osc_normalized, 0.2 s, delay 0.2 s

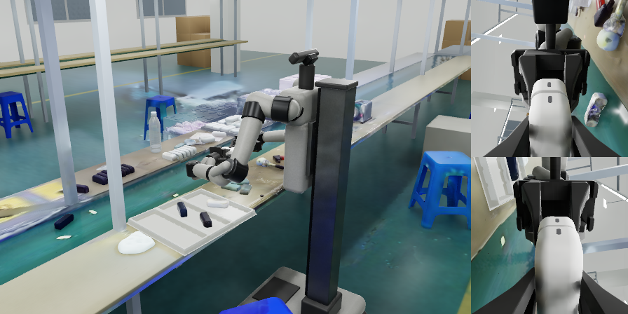R 371 -36 130, -1 100 2, 17 -1 98, 27. L 356 8 132, -1 -100 0, -17 0 -98, 27. Camera -785 1532 807, 55 -76 -34, -81 -59 0

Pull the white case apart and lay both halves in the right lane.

[0.005, -0.029, 0.001, 0.001, 0.000, -0.003, 1.00, 0.004, 0.035, -0.006, 0.003, -0.003, 0.005, 1.00]
